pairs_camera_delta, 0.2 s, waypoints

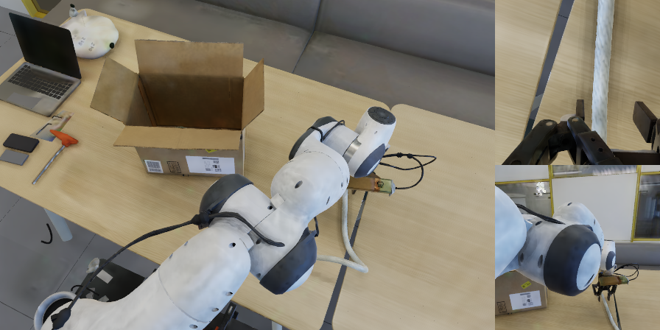R 310 77 1129, -3 58 81, -99 -11 4, 50. Camera 1043, 0 -53 -85

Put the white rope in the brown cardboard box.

position x=+7 y=+9 z=+18 rotation rx=-0.2 ry=+0.8 rz=+0.1 grip=+1
